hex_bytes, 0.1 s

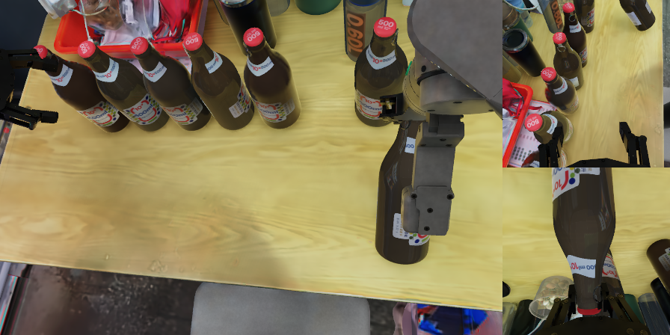R 88 525 238, 1 96 26, -100 -2 8, 29. L -375 427 281, 71 69 12, 16 1 -99, 72. Camera 704, -22 92 33, 97 23 0

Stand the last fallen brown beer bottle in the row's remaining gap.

85682D76E7D0785790FFF800800800800800800002
